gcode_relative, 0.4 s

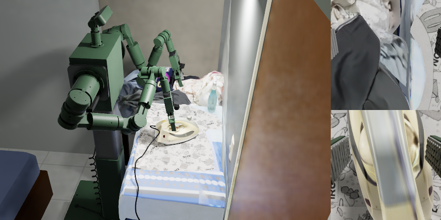R 377 17 96, 17 3 -98, 16 -99 0, 70. L 397 431 131, 30 -1 -95, -1 -100 1, 85. Camera 497 -1560 1283, -9 82 -56, 99 10 0

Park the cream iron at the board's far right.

T1 G91 G1 X9.5 Y1.4 Z14.6 A1.4 B-9.1 C10.9 S47.0
